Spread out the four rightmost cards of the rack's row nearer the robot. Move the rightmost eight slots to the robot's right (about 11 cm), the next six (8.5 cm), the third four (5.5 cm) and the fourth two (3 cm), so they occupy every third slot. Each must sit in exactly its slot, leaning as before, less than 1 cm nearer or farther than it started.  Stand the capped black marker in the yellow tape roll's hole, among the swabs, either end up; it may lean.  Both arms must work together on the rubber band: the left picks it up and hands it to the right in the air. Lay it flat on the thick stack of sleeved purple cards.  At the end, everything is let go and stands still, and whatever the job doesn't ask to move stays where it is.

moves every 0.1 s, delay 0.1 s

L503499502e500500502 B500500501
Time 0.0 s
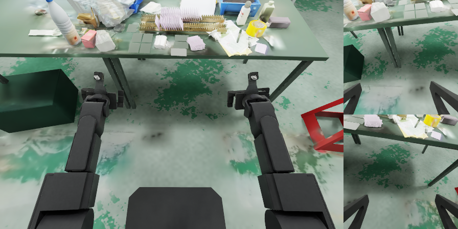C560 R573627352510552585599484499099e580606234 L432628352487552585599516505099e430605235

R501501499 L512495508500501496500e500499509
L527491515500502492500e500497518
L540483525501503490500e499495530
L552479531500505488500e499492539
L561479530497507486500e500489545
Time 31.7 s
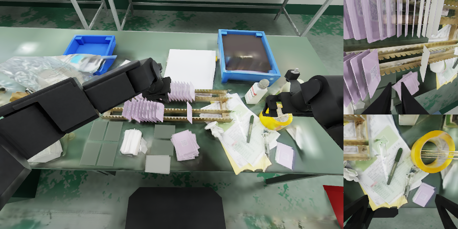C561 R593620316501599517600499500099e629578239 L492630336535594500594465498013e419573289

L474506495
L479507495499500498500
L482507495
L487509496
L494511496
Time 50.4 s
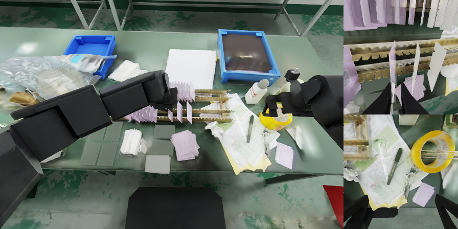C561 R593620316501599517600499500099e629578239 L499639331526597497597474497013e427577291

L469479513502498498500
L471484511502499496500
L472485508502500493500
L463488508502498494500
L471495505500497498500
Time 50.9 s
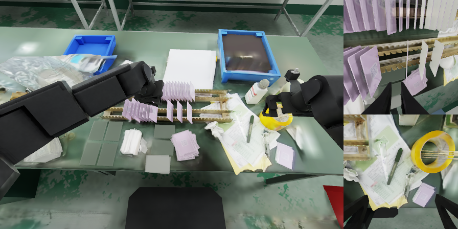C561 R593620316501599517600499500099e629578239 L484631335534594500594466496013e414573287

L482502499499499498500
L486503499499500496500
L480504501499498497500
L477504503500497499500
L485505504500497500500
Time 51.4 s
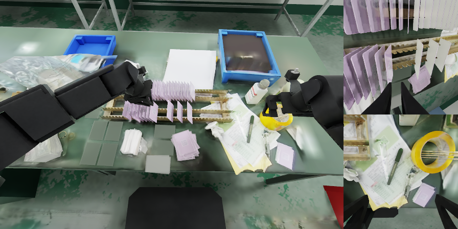C561 R593620316501599517600499500099e629578239 L479632334538592499592462495013e408572283

L494507502
L498507501
L498508501
L500507501
L503507501
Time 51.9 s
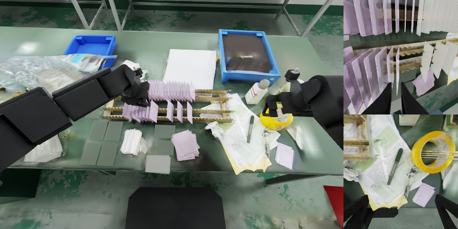C561 R593620316501599517600499500099e629578239 L477635334537593500593463497013e407573281

L503505501
L501503501
L499502501
hold
hold
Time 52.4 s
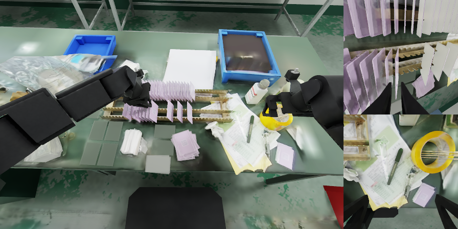C561 R593620316501599517600499500099e629578239 L478636334538593500593462497013e408574282

hold
hold
hold
L501502500499500499500
L502504500
L503506499
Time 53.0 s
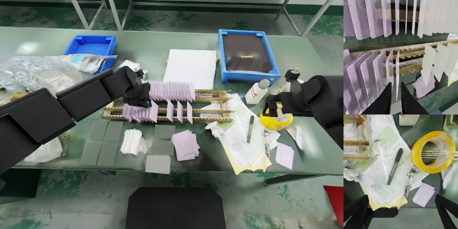C561 R593620316501599517600499500099e629578239 L478637335538592499592462497013e409574282

L504508499
L505508499
L505509499
L505510499
L504511498
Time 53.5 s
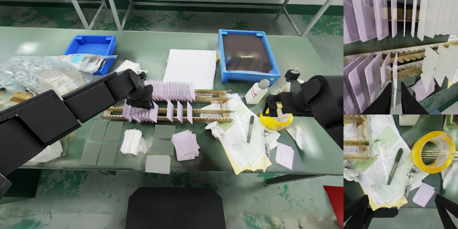C561 R593620316501599517600499500099e629578239 L481640335539592499592461498013e411576282

L502507498
L500504499
L499501500500500500487
L499500500500500500487
hold
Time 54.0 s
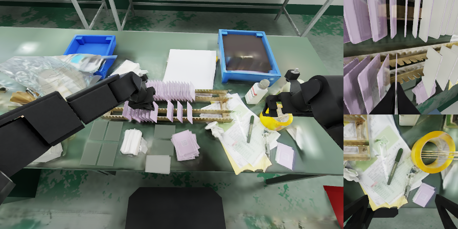C561 R593620316501599517600499500099e629578239 L482643334539592499592461498001e412577282

hold
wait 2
L498490500500500502500
L497480500500500505500
L499471501501501507500
L502464502502502506500
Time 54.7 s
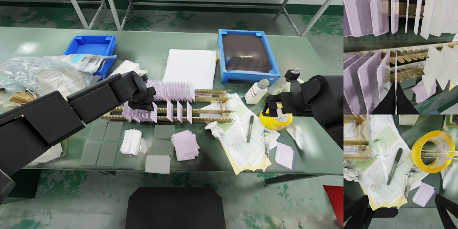C561 R593620316501599517600499500099e629578239 L481641333535594497594465501001e413576283

L510471508504502505500
L515481509504502504500
L518490505503502503500
L521491503502502501500
L513493505
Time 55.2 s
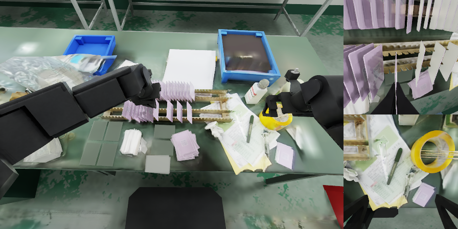C561 R593620316501599517600499500099e629578239 L486635332526596496596474500001e416573288

L506495508503501500500
L504499508
L504501506
L503503505
L502504505
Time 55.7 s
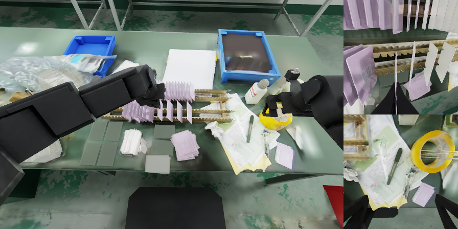C561 R593620316501599517600499500099e629578239 L489636333527596498596473498001e418574289

L501502505
L501500503
L501499502
L501499502
L501499502
L501499502
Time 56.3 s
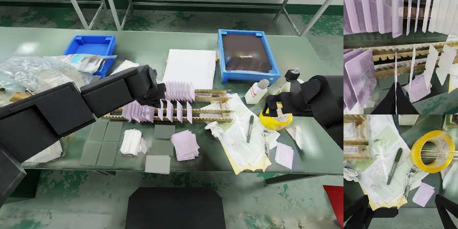C561 R593620316501599517600499500099e629578239 L489636334527596498596473498001e419574289

L501499502
L500499502
L500499502
L500499502
hold
L499502501
L497505501501501501500
L497504501
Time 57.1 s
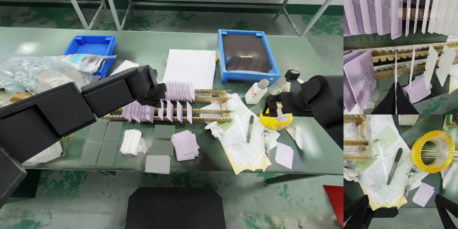C561 R593620316501599517600499500099e629578239 L489637334526597499596474497001e419574289

L498505500
L499506500
L500509499
L501509497
L501508495
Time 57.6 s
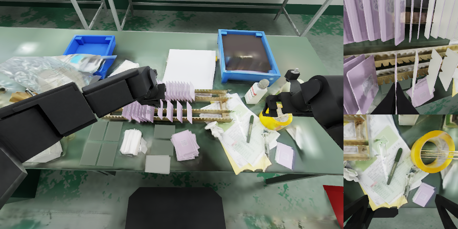C561 R593620316501599517600499500099e629578239 L489639335526597500597474497001e420574289

L500505495
L499504496
L499503496
L499503497
L499502498
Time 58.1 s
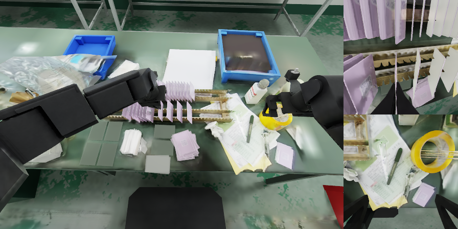C561 R593620316501599517600499500099e629578239 L489640334526597499597474497001e420575289

L499500500
hold
L499500500500499500514
L499500500500499500514
L500500500500500500511
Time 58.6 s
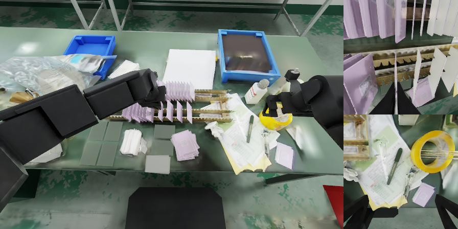C561 R593620316501599517600499500099e629578239 L489640334526597499597474497012e420575289

hold
hold
hold
hold
R497511502497507502478 L497491501
R493521504494514503478 L495482501
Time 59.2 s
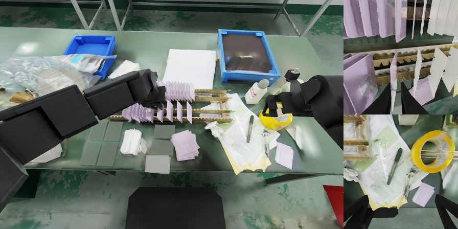C561 R593620316500599516600500496088e628579241 L488641334525597499597475498013e420575289

R488529508492517504467e488507525 L495474503
R489529508491517504480e488506526 L493470504
R493530507492515503470 L494476508
R492531505494511502482 L498484508503501499500
R492529503494509502492e490505515 L499492504
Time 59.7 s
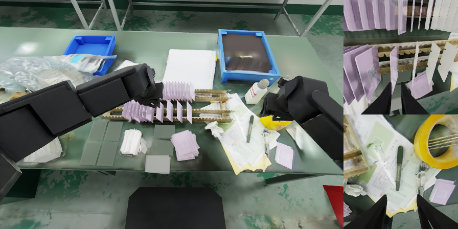C561 R589632319497600505595504471039e623582248 L487635333525597498597475498013e417572289

R497517503496506501500e499494514 L499492504
R503511504 L499492504
R507511502 L499492504
R505514499 L498493505
R502514498e505491507 L498495504
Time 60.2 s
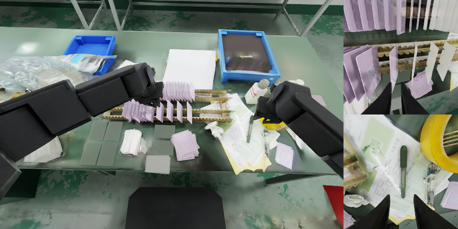C561 R587639320496600503593504464035e621583252 L487634333525597499597475497013e417572289

R500513498e505489509 L500497502
R507508500499500497500
R509505504500503498500
R505507502
R503506502e503493507
